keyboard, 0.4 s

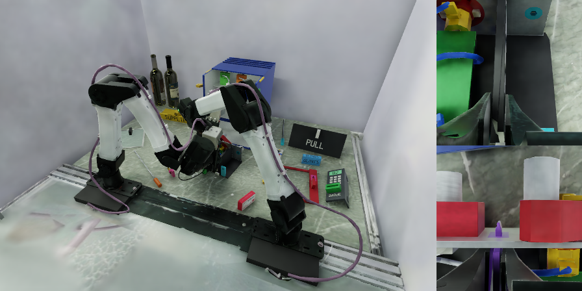R -25 573 840, 40 69 60, 84 -1 -54, 4. L -2 559 711, 52 25 82, 84 -1 -54, 8. Camera 627, 0 58 82, 100 0 0

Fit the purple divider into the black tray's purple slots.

R> a4 q1 z15 L> x8
